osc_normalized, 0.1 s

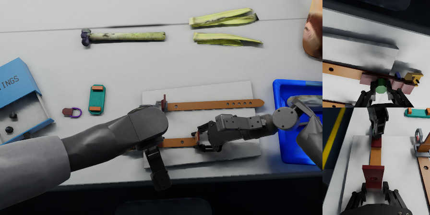R 409 -111 34, -6 86 -51, 100 7 -1, 31. L 407 32 50, 3 1 -100, -29 96 0, 21. Camera 279 3 850, 28 -2 -96, -6 -100 0

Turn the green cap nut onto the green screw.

[0.000, 0.000, 0.000, 0.000, 0.000, 0.000, 0.14, -0.001, 0.004, -0.002, 0.001, 0.001, -0.125, 0.75]
